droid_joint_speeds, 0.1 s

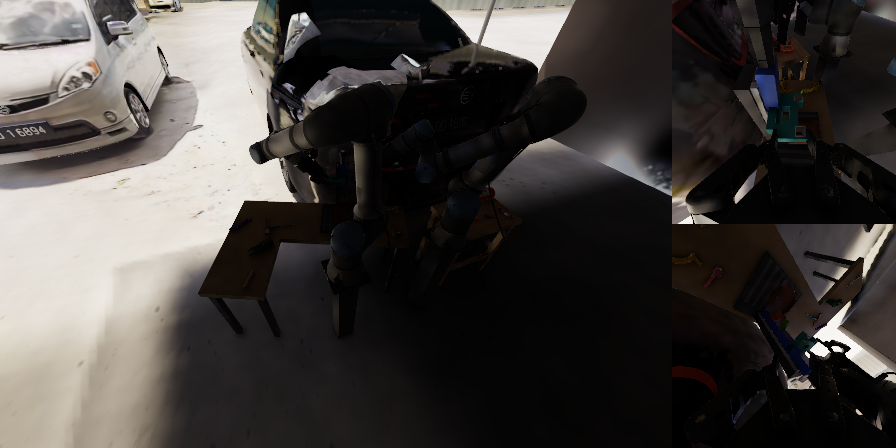R joints -43 -72 -146 -6 99 -146, 364 6 812, 36 62 -70, -38 78 49, 50. L joints -62 -98 -112 -96 60 146, 428 183 748, -22 -68 -71, -95 32 -2, 46. Camera -509 482 1448, 66 -24 -71, -35 -94 0

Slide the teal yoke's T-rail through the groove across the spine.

[0.00, 0.00, 0.00, 0.00, 0.00, 0.00, 0.43, -0.09, -0.09, 0.13, -0.10, 0.13, 0.07, 0.93]
